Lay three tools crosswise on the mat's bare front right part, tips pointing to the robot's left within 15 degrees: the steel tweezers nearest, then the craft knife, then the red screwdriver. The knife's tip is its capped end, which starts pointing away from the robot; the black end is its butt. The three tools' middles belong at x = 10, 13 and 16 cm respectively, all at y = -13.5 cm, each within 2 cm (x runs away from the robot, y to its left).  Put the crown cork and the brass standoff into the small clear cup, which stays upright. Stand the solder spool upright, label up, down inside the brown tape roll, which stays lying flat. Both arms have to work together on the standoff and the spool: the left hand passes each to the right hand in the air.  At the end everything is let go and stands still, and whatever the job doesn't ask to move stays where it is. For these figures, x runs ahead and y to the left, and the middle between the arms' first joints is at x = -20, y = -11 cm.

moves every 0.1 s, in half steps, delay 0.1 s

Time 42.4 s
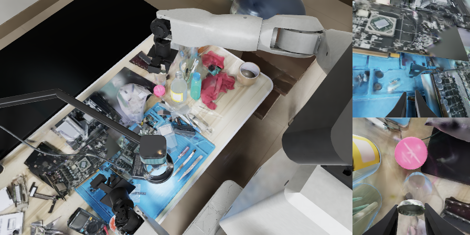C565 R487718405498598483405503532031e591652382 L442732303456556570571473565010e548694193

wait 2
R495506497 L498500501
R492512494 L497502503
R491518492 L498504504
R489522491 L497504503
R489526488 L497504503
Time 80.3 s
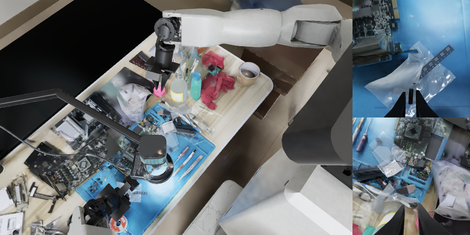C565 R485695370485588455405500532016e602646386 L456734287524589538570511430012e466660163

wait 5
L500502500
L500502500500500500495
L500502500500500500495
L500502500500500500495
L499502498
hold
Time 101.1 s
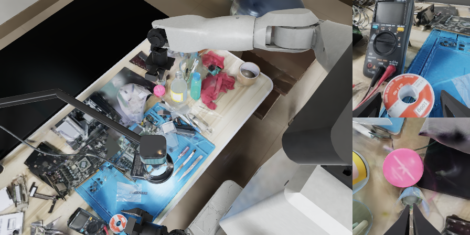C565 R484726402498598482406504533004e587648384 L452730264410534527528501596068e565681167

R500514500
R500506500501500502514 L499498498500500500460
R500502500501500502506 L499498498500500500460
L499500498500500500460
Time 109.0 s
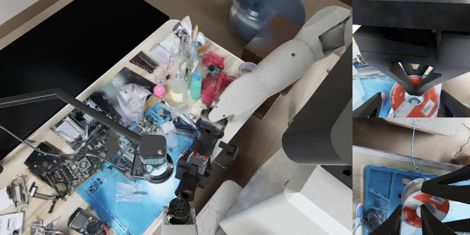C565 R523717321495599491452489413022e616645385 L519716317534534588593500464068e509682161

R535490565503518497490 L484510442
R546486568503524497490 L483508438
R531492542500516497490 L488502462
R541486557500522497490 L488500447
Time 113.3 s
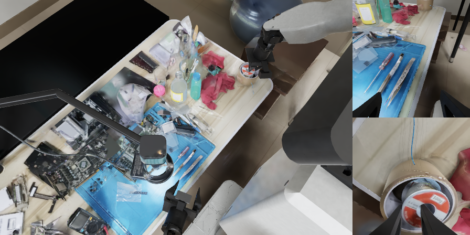C565 R579724411494600500400494493022e664606379 L510717292534535587593500464068e502665142

R499526498
R500520500
R500514500
R498510501
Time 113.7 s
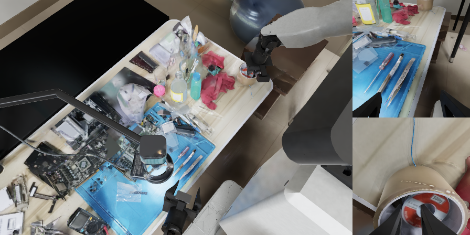C565 R579729410494600499400494493022e663609380 L510717292534535587593500464068e502665142

R498506501500500500514
R499502498500500500506
R499502498500500500505
hold
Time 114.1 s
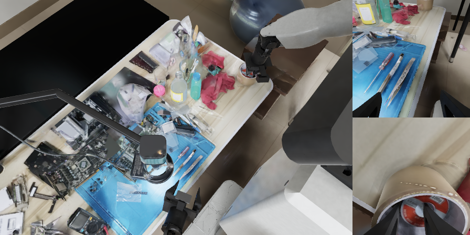C565 R579730411494600499400494493028e662609380 L510717292534535587593500464068e502665142

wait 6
R500474500
R500448500
R497418503
R502398511
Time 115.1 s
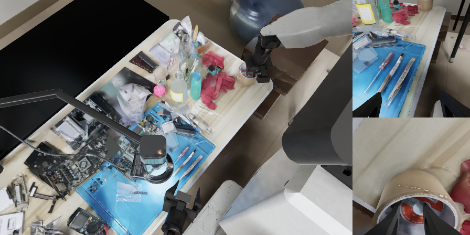C565 R578726409495600498400495492028e663607379 L510717292534535587593500464068e502665142

R502408514
R502428506
R504464502
R502486499
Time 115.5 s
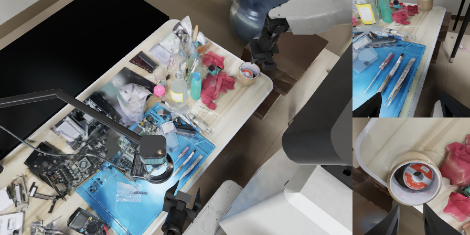C565 R579710411495600500400495493028e668600377 L510717292534535587593500464068e502665142

R497496500
R497496500
R499496498
hold
hold
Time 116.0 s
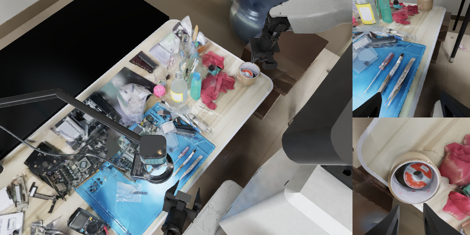C565 R579709411494600500400494493028e669599377 L510717292534535587593500464068e502665142

hold
hold
hold
hold
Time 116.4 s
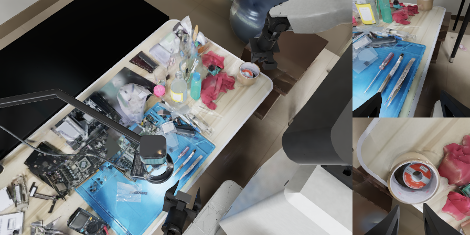C565 R579709411494600500400494493028e669599377 L510717292534535587593500464068e502665142

hold
hold
hold
hold
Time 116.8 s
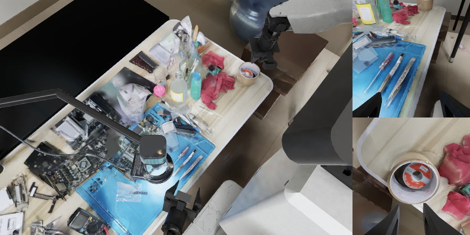C565 R579709411494600500400494493028e669599377 L510717292534535587593500464068e502665142

hold
hold
hold
hold
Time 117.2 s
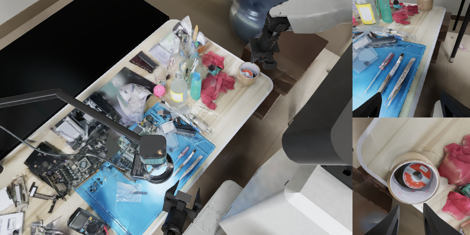C565 R579709411494600500400494493028e669599377 L510717292534535587593500464068e502665142

done
